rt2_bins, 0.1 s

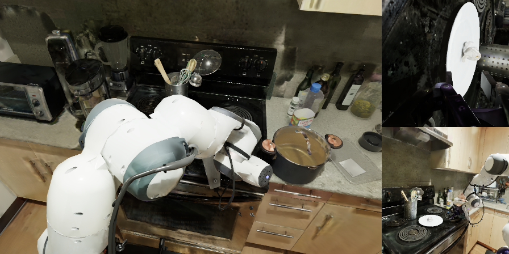R 544 -234 110, 67 57 -47, 36 31 88, 41. Camera -139 -258 877, 72 9 -69, 13 -99 1

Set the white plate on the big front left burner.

0 128 128 128 128 128 128 135
